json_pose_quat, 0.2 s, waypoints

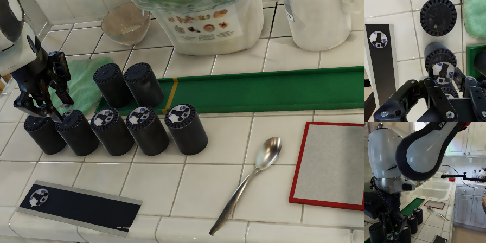R 544 393 117, 2 1 -100, 99 -14 2, 38. Camera 0 -202 708, 60 39 -70, 24 -92 -31
{"arm": {"position": [0.544, 0.393, 0.117], "rotation": [0.003, 0.756, 0.654, 0.009], "gripper": 0.038}}

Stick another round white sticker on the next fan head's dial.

{"arm": {"position": [0.545, 0.397, 0.110], "rotation": [0.000, 0.751, 0.660, 0.000], "gripper": 0.000}}
